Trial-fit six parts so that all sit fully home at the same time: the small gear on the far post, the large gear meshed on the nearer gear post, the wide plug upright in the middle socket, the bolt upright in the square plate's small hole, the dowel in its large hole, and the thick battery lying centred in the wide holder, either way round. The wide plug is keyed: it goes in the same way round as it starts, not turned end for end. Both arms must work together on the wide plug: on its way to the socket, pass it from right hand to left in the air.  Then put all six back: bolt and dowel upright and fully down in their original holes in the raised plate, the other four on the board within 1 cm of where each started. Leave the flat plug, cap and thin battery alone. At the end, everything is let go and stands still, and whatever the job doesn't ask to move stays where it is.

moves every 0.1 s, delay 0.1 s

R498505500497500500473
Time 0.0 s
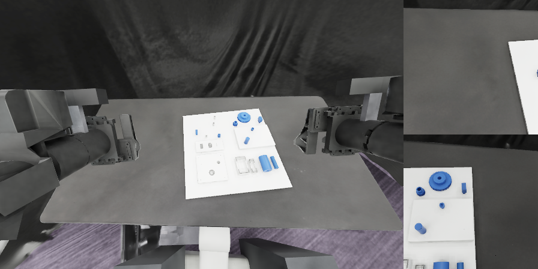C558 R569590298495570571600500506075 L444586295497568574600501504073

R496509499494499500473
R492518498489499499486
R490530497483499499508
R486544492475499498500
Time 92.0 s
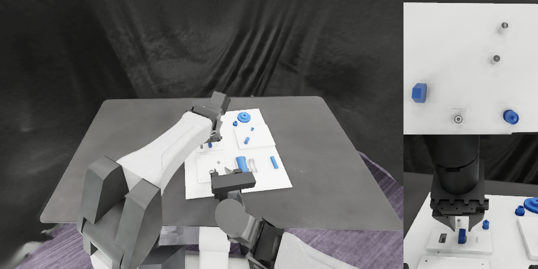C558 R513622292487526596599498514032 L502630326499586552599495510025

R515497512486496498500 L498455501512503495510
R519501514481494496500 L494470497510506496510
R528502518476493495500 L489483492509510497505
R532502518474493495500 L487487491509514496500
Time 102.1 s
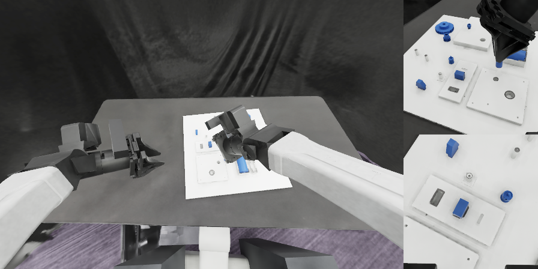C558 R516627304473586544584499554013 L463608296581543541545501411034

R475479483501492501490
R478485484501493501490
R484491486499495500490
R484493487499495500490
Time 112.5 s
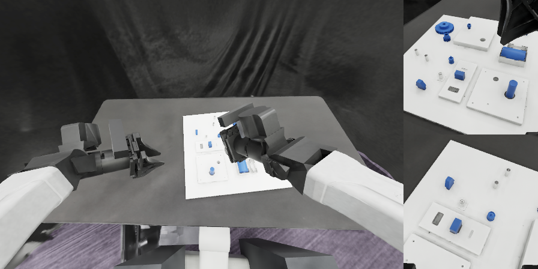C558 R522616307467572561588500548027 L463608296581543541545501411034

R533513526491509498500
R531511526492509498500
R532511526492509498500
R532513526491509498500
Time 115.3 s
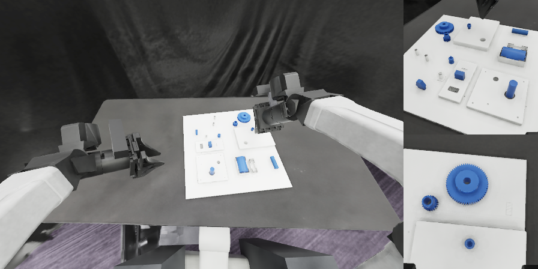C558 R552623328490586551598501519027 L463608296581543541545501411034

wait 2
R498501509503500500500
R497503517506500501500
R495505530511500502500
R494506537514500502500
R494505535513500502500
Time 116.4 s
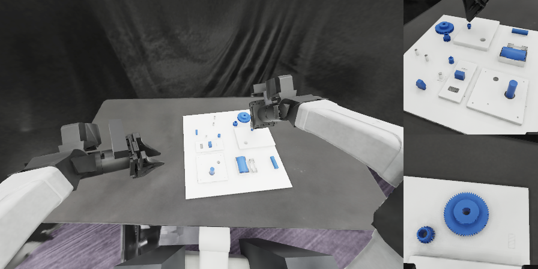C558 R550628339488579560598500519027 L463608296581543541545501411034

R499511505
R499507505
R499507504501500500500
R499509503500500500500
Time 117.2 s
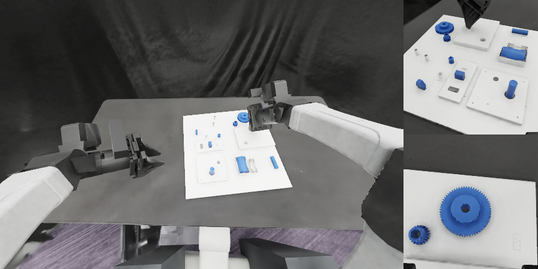C558 R550633339489582557598500519027 L463608296581543541545501411034

R499502503
R499501503
R499501503
R499501503
R499501503
R500501503
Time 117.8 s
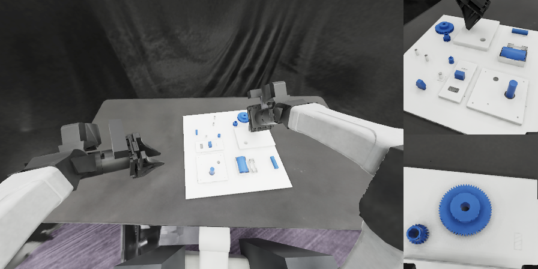C558 R550634339489582556598500519027 L463608296581543541545501411034

R500500502
R499499502
R500498502
hold
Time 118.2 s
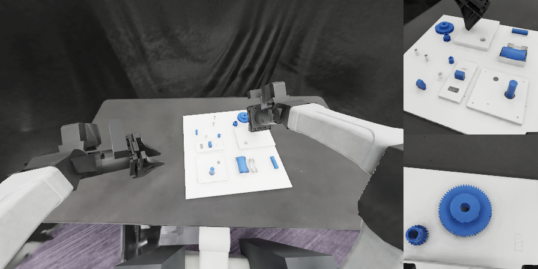C558 R550634339489581557598500519027 L463608296581543541545501411034

hold
hold
R500499500500500500473
R500499500500500500473
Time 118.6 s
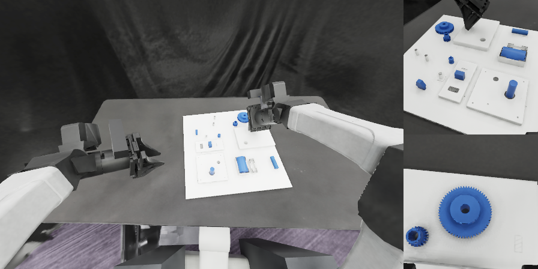C558 R550634339489581557598500519014 L463608296581543541545501411034

R500500500500500500486
R500499500500500500490
R500500500500500500490
R500500500500500500490
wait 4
R500489500502500500490
R500478500504500501491
R500462500508500501491
R500445500511500502491
R491447494509498502491
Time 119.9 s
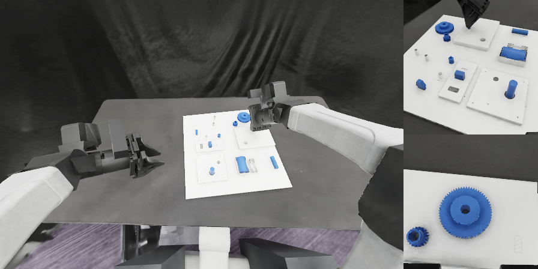C558 R550632340489580558598500519010 L463608296581543541545501411034

R482455487507495501491
R472472475502492500491
R465488465497489498491
R463497458494488497491
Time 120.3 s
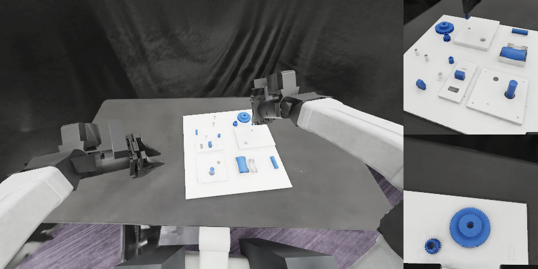C558 R545621339485575564597500523010 L463608296581543541545501411034

R464500452491488497491
R468501450490489496491
R472500450490489496491
R471499448491489496491
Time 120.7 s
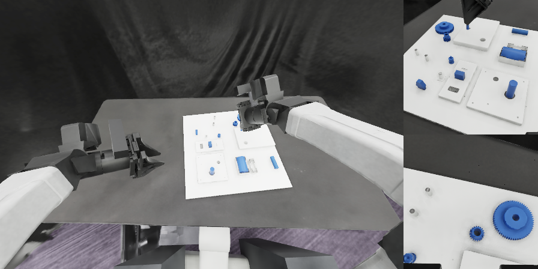C558 R532621331479578559594500534010 L463608296581543541545501411034

R471500447490488496491
R472500448490489495491
R472500448490489495491
R473500448490489495491
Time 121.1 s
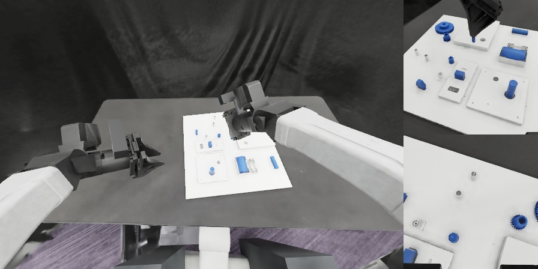C558 R521622321474582552589500545010 L463608296581543541545501411034

R475498450491489496491
R486495460493493497491
R490497465494494497491
R493500469495496497491
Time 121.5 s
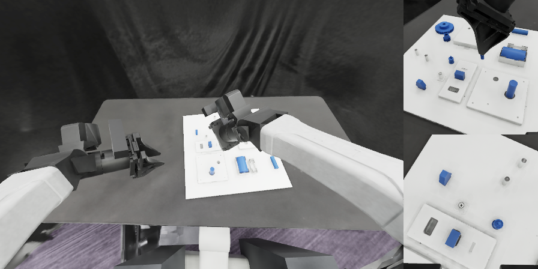C558 R513623313472585545585500553010 L463608296581543541545501411034

R492502469495496498491
R492504469495495498491
R496504471495496498491
R501505476495498497491
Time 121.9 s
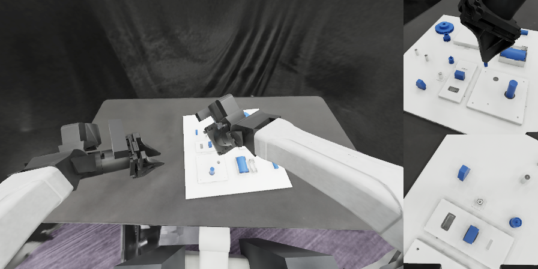C558 R509624309471586542582500557010 L463608296581543541545501411034

R503506480495499497491
R504508480494499497491
R504511480494499497491
R504514480493499496491
R504515480493499496491
R504515480493499496491
R504515480493499496491
R504515480493499496491
R504515480493499496491
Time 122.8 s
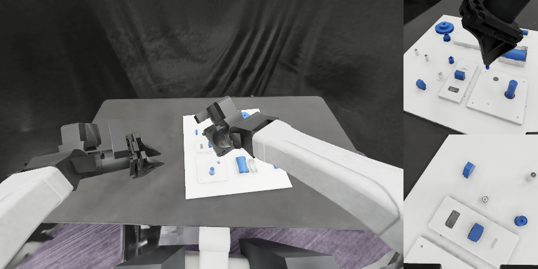C558 R509625308471586542582500557010 L463608296581543541545501411034

R504513482494500496491
R505509487495500497491
R504504493497501499491
R502501498
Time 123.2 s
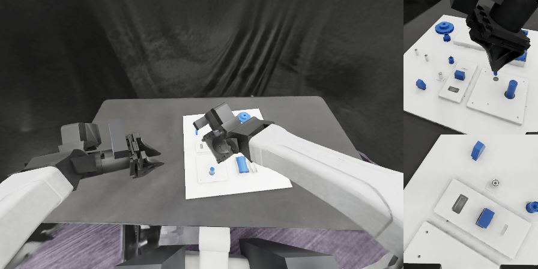C558 R510628304473589537581500559010 L463608296581543541545501411034

hold
hold
hold
hold
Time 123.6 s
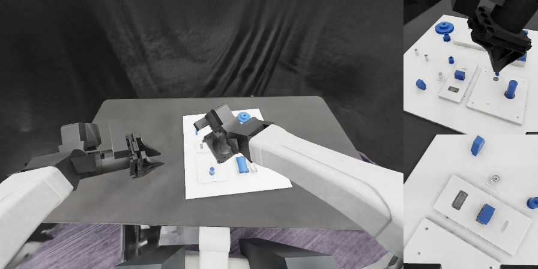C558 R510628303474589536581501558010 L463608296581543541545501411034

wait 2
R500502500500500500491
R500504500499500499491
R500507500
R500509500498500499491
R501511500
R501512500498500498491
R500512499498500498491
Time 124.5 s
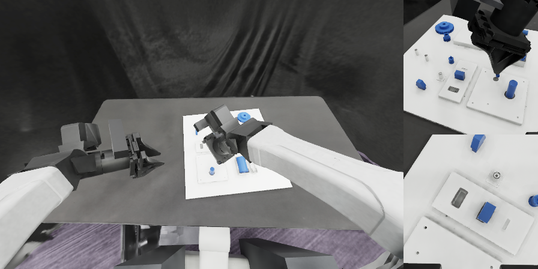C558 R510630303475590535582501558010 L463608296581543541545501411034

R500512500498500498491
R500511500
R500509501498500499491
R499509501
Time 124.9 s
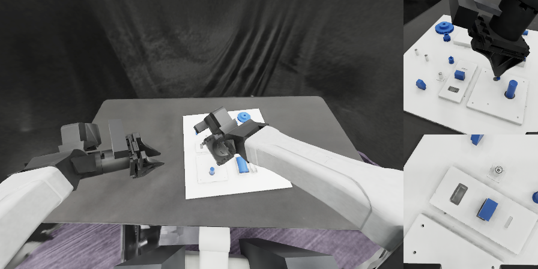C558 R511632302476591534582501558010 L463608296581543541545501411034

R499510503
R498511503
R497512504
R497513505500500499491
R496513506
R496513506
R497513506
R497513506
R497513506
R497513506
R497513506
R497513506
R496513506
R495513507500500500491
R494513509501500501491
R493513511
R492513513503500501491
R492513512
R493514512
R494514511
R495512507
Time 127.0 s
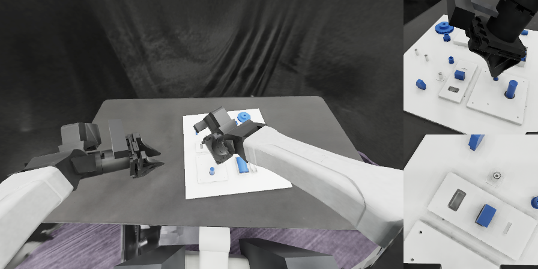C558 R510633304475590535582500557010 L463608296581543541545501411034

R496511507
R496510507
R496510507
R496510507
R496510507
R496510507
R497510504503499502491
R499511502506499504491
R501511499508499506491
R502511497509499506491
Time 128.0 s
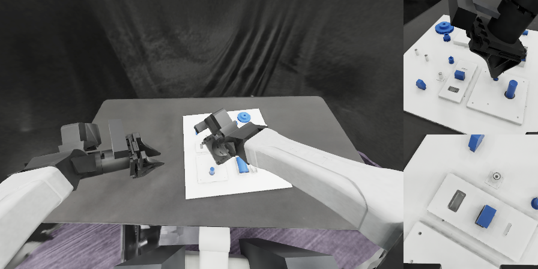C558 R510633304472588540582500557010 L463608296581543541545501411034

R504511494508499505491
R505512492506499504491
R505512493503499502491
R506512491503499502491
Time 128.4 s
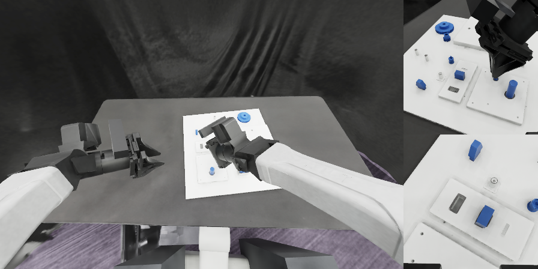C558 R510633304466581548582500557010 L463608296581543541545501411034

R508512489503499502491
R508512489
R507513489
R506510489497499498491
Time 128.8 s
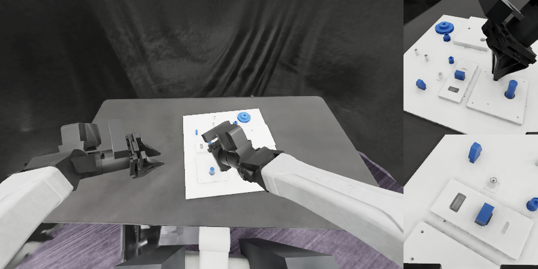C558 R510635303463577552582500557010 L463608296581543541545501411034

R506511489496499497491
R507513489495499497491
R507513489495499497491
R507512489495499497491
R507512489495499497491
R507512489495499497491
R506512489495499497491
R506512488495499497491
R506512488495499497491
R507512489495499497491
R503502495498499498491
R500491500500500500491
R500491500500500500516
R500492500500500500516
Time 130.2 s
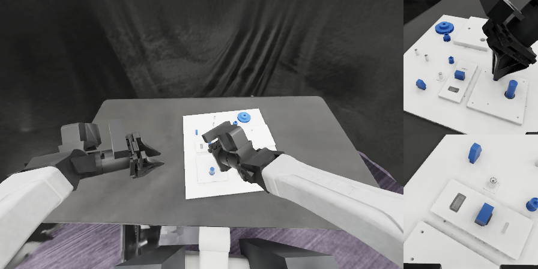C558 R510635303463577553582500557010 L463608296581543541545501411034

R500492500500500500515
R500491501
R499491501
R499491501
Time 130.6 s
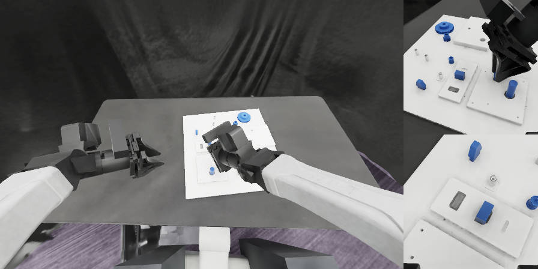C558 R511635303464577552582500557024 L463608296581543541545501411034

R498490502
R497479504504500503500
R496469506507500505500
R495454508512500508500
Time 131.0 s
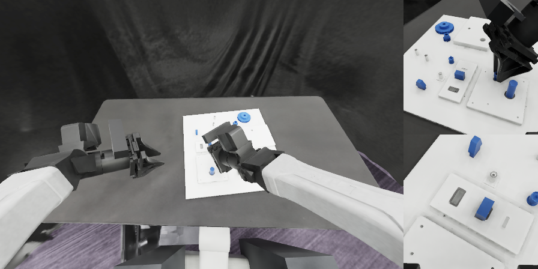C558 R511634302464578552582500557024 L463608296581543541545501411034

R493442509515500510500
R503454518512503508522
R514473526507505505522
R523489535502508502510
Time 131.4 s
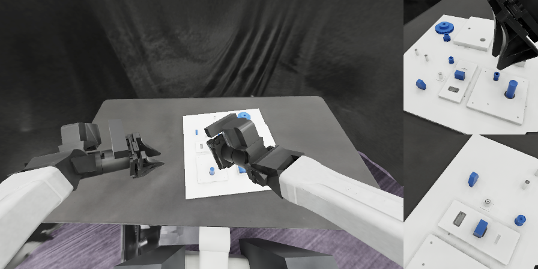C558 R511622305460570560583500556050 L463608296581543541545501411034

R529496539499509500500
R526502536497507499500
R525509531495506498500
R525512528494506498500
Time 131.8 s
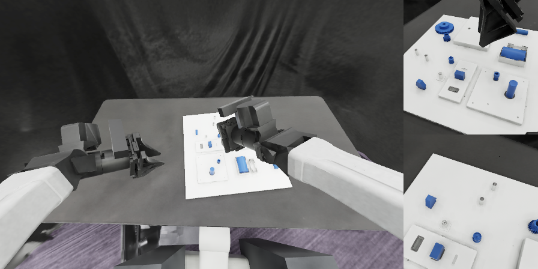C558 R521619319468569565590500544046 L463608296581543541545501411034

R526511528494506498500
R527510530494506498500
R528509531494506498500
R527509531494505498500
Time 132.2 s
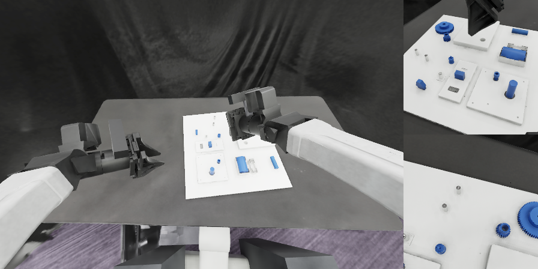C558 R530620329476572565594500535046 L463608296581543541545501411034

R528511530494506498500
R527512527494505498500
R524512523494504498500
R517512514495502498500
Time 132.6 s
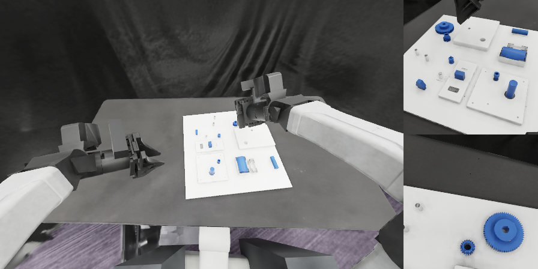C558 R539620340482574565597500526046 L463608296581543541545501411034

R513511511495502499500
R511511510495501499500
R511510512496501499500
R512510511496502499500
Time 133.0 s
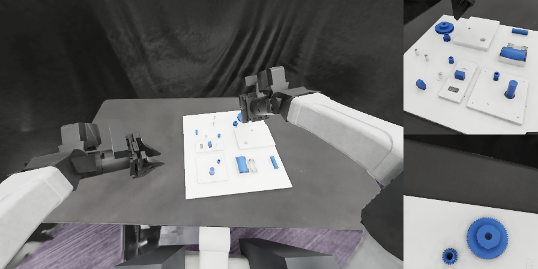C558 R542621344485576563597500523046 L463608296581543541545501411034

R511511508496501499500
R507511505497500499500
R506511505497500499500
R507511505497501499500
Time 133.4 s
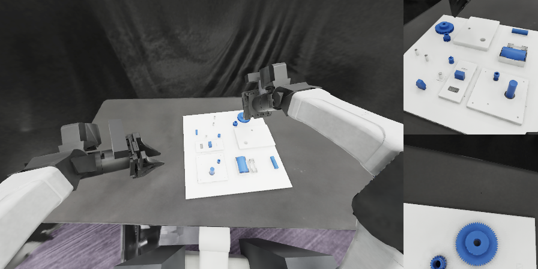C558 R545621346487577562598500521046 L463608296581543541545501411034

R508510508
R509510508
R507510506
R505509503
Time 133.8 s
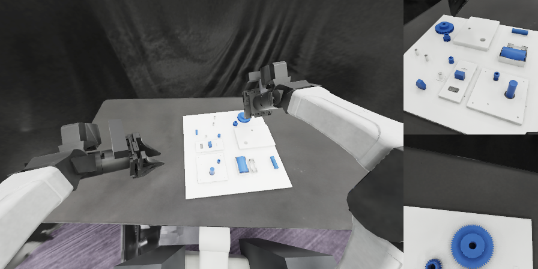C558 R546621348487577562598501519046 L463608296581543541545501411034

R503509502
R502509502
R502509502
R502509502
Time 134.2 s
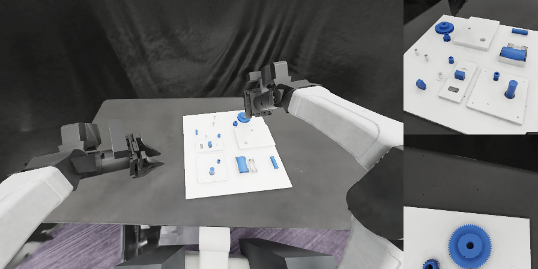C558 R547622348488578562598501519046 L463608296581543541545501411034

R502508502
R501505502
R501501502
R500498502
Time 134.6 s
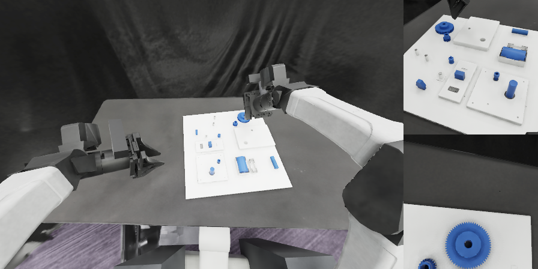C558 R547624348488579560598500519046 L463608296581543541545501411034

R499497501
R499498501
R498498500
R499499500
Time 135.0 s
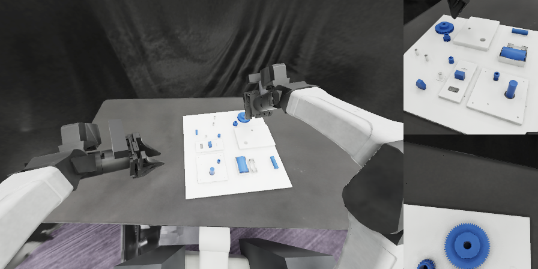C558 R547624348488579560598500520046 L463608296581543541545501411034

R499498500
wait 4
R497500509504501500500
R495502518507501501500
R492504530512500502500
R490507539515500503500
R490508537514500502500
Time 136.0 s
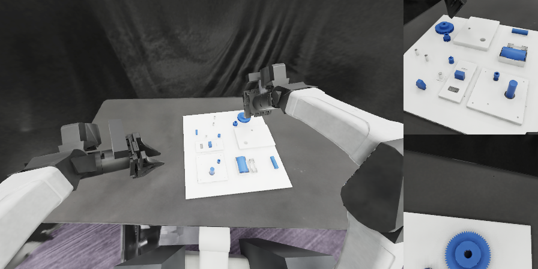C558 R546625353487575565598500520046 L463608296581543541545501411034

R491510531512500502500
R492508525510500502500
R494509519507501501500
R495511512504501500500
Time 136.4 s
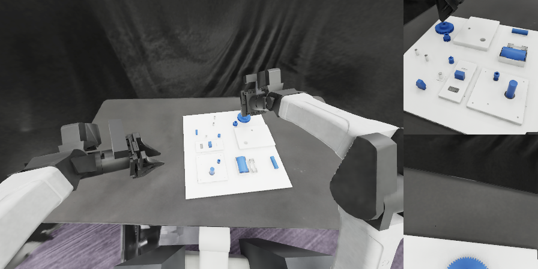C558 R545628359486569571598500520046 L463608296581543541545501411034

R497514507501501500500
R498511505
R498510505500501500500
R498510504
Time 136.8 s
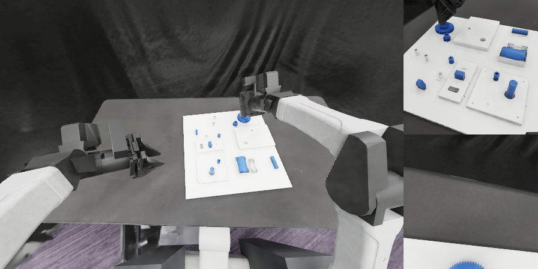C558 R545631360486570570598500520046 L463608296581543541545501411034

R498512504500501500500
R498514503499501500500
R497512503
R497509503
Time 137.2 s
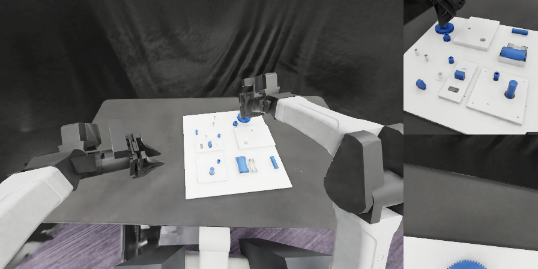C558 R545634359486571569598500520046 L463608296581543541545501411034

R497505504
R498503504
R498503504
R497503504
R498502504
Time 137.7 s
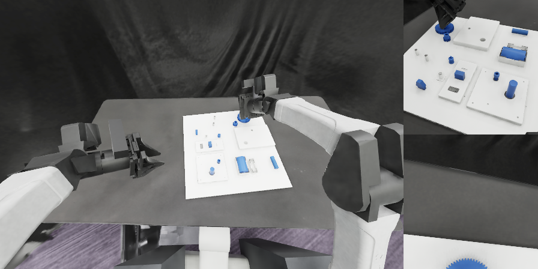C558 R545634360486572568598500520046 L463608296581543541545501411034

R499502504
R499499503
R499498503
R499498502
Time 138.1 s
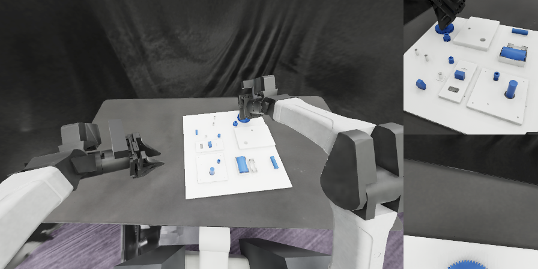C558 R545635360486571569598500520046 L463608296581543541545501411034

hold
hold
hold
hold
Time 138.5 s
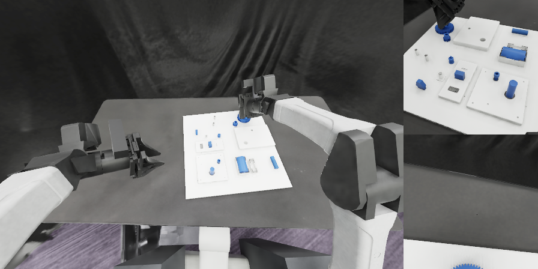C558 R545635361486571569598501519046 L463608296581543541545501411034

hold
R500501499500500499460
R500501499500500499460
R501501499500500499468
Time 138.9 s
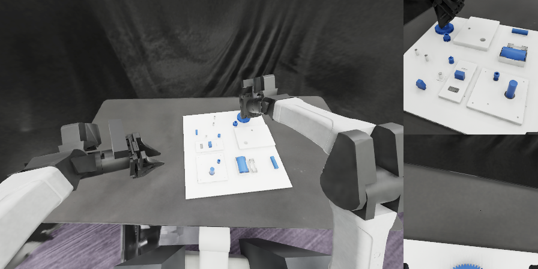C558 R544634361486570570598501520030 L463608296581543541545501411034

R502502498499500499471
R502502498499500499471
R502502498499500499471
R502502498
R502502498
R502501498
R501502498
R501501498
R501501498
R501502498
R501501498
R501502498
R501501498
R501501498
R501501498
R501501498
R501501499
hold
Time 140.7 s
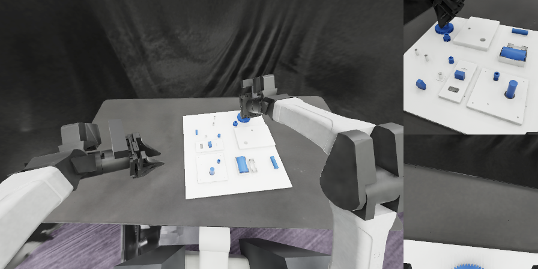C558 R544635361486571569598500519030 L463608296581543541545501411034

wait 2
R500490499502500500490
R500479500503500501490
R500463500506500501490
R500446500508500502490
R493437497509499502490
R485430498510498502490
R471436496511495503490
